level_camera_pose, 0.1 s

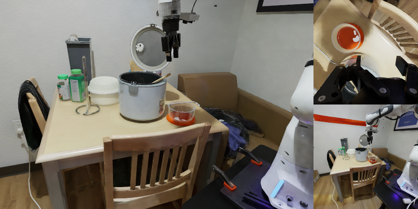R 79 155 861, 15 99 -1, -47 6 -88, 70. Camera 506, 2 40 91, 100 -5 0
R520539465515599499453506412070

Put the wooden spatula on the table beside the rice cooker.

R514544487509600500469502405066
